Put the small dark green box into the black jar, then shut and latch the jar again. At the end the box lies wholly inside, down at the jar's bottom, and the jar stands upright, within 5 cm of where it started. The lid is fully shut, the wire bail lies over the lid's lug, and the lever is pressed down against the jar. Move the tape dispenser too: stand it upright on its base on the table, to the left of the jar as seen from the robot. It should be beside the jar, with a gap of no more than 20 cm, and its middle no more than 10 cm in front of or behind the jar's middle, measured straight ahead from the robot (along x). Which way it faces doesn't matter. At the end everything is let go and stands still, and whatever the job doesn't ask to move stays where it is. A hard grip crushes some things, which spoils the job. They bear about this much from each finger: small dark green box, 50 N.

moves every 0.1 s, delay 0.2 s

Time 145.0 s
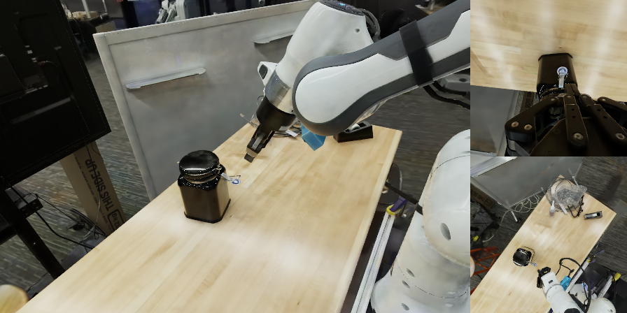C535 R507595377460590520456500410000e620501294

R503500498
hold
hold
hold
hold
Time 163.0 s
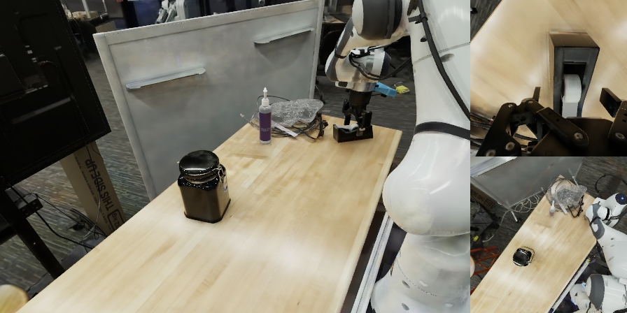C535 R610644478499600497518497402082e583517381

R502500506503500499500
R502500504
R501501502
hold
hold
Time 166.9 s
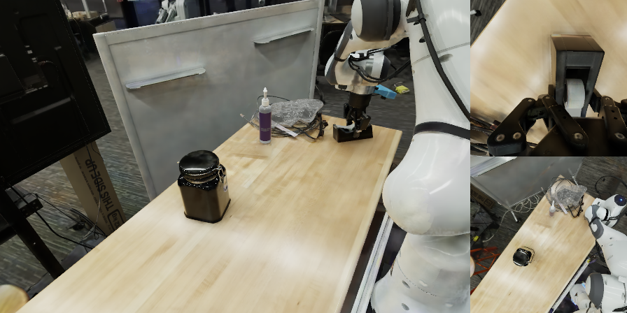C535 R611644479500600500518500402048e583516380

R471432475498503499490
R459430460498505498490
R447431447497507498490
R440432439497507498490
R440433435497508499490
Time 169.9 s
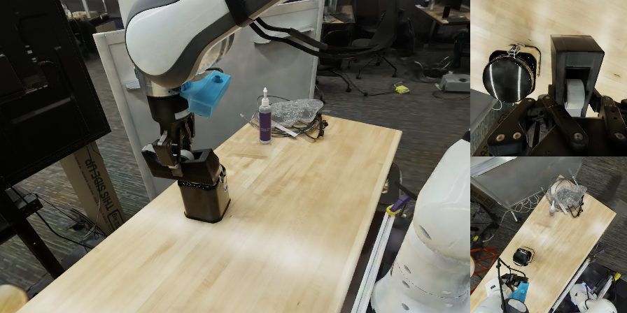C535 R466589359499600500474500403048e575490319

R459564496500506499490
R470578502500505499490
R480586507500504499490
R487590508501504499490
R491579508501503499490
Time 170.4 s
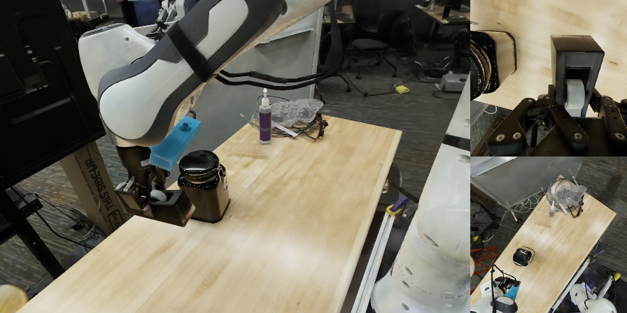C535 R454611353500600498470498405048e561494330

R492566507502503500490
R492550507502503500490
R492539508503503500490
R493528508503502500490
R494522508503502500490
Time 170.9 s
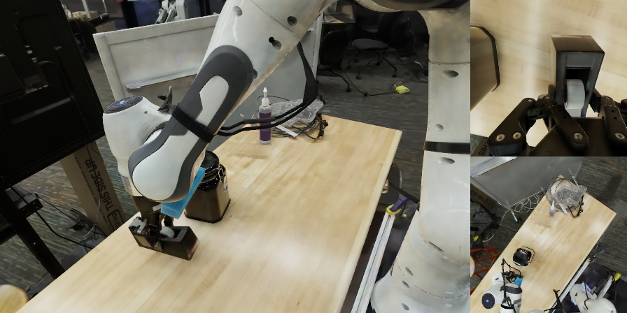C535 R454637352500600497469497405048e549501341

R494517508503502500490
R494515508503503500490
R494511508503503500490
R495507508503502500490
R495504509503502500490
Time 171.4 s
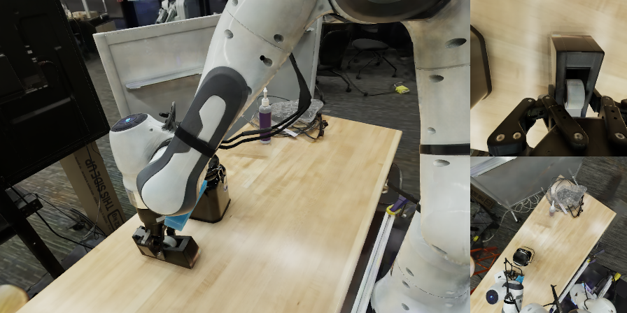C535 R453643352500600497469497405048e545504343

R495502509503502500490
R495502509503502499490
R495502509503502499490
R495502507503502499490
R495501505
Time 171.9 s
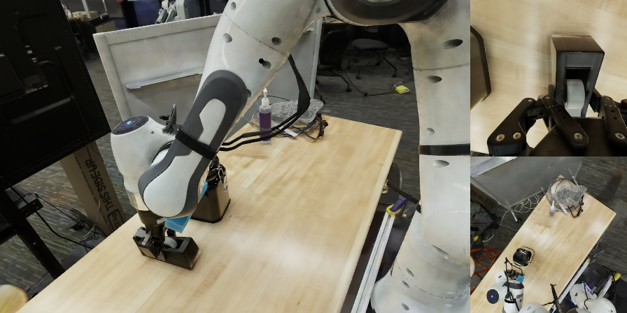C535 R453644353500600498469498405048e544505343

R496501502
R498501501
hold
hold
R503499500
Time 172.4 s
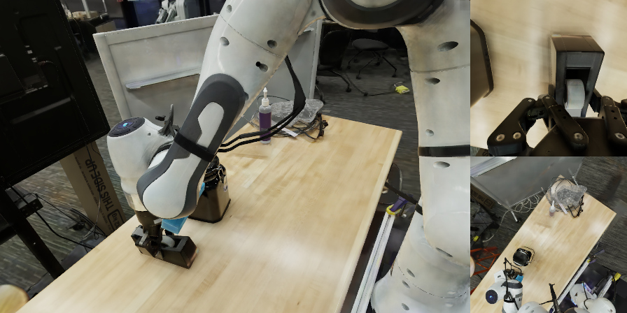C535 R451644354500600500467500405048e543505343

R503499500
R503499500
R502499499
R502499499
R502499499
R502499499
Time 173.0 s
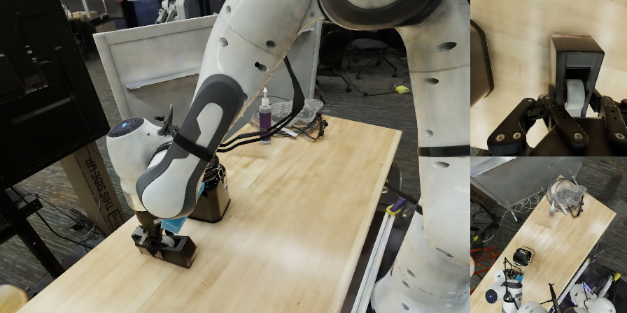C535 R452645354500600500467500405048e543506344

hold
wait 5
R501499499500500500527
R501499500500500501527
R501499500500500501527
R501500499500500500519
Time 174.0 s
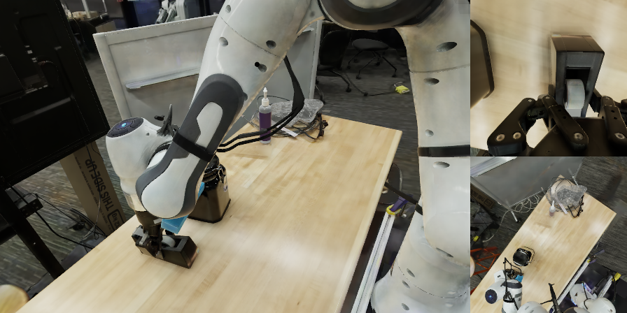C535 R452644354501600500467500405055e543505343

R502494498499500500511
R503487498
R502469498
R502453499
R502444499
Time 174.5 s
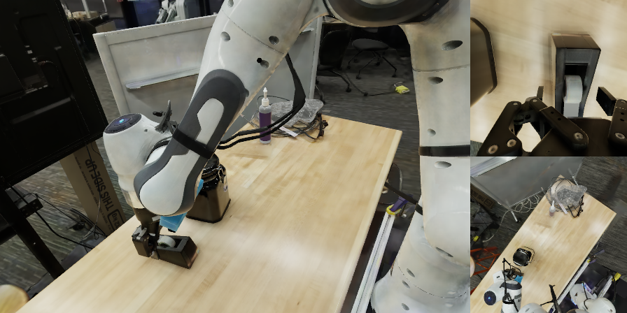C535 R451640355501600501468501405074e546503341

R502441500
R502449500
R500459500497499501500
R499473500497499501500
R498482500496499501500
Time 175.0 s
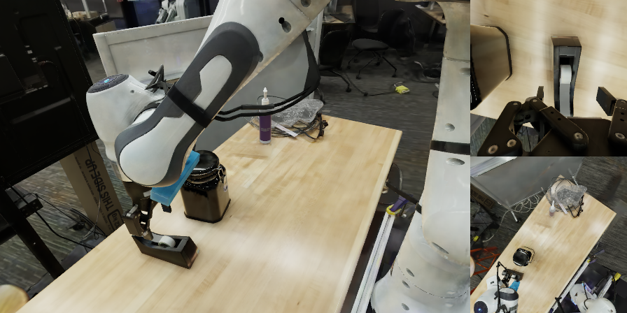C535 R452620354501600503466503406074e554497335

R497492500496499501500
R496498500496498501500
R495501500496498501500
R495502500496499501500
R495502500496499501500
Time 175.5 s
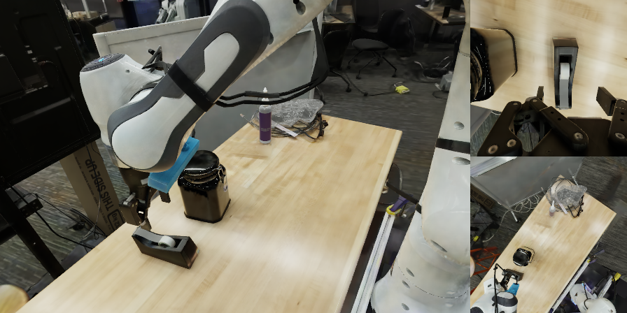C535 R453615354501600503467503406074e558495332

R495502500496499501500
R495502501496499501500
R495502501497499500500
R495503500
R496503499
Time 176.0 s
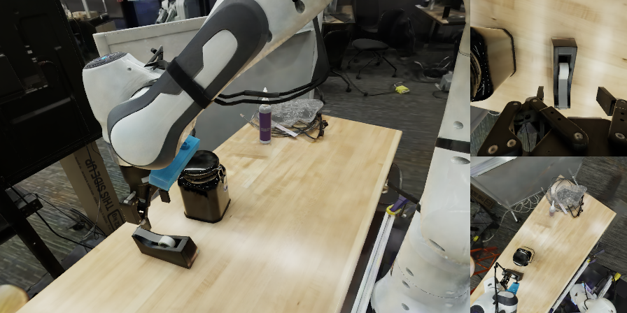C535 R453615355500600501468501405074e558495333

R497503499
hold
hold
hold
hold
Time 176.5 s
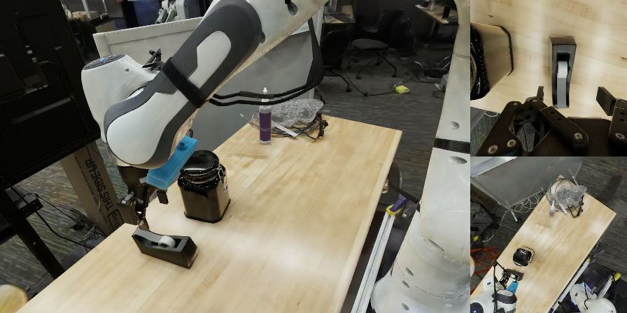C535 R452616354500600499468499405074e556496334

hold
hold
hold
hold
hold
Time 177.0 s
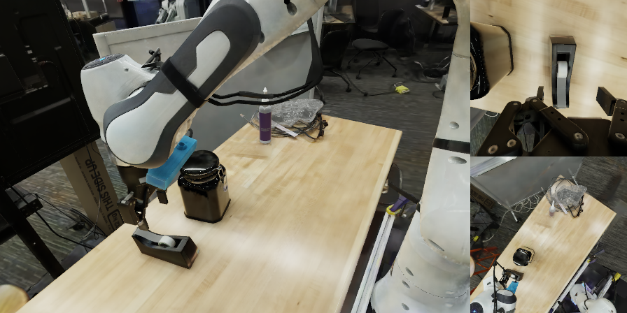C535 R452616354500600499468499405074e556496334

hold
hold
hold
hold
hold
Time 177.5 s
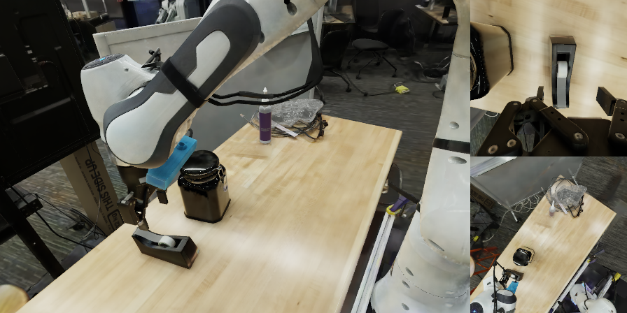C535 R452616354500600499468499405074e556496334

hold
hold
hold
hold
hold
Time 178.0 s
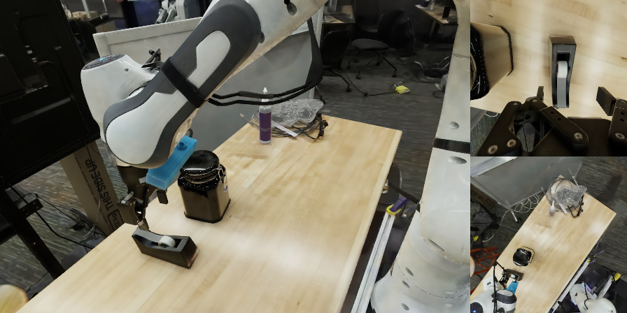C535 R452616354500600499468499405074e556496334

done
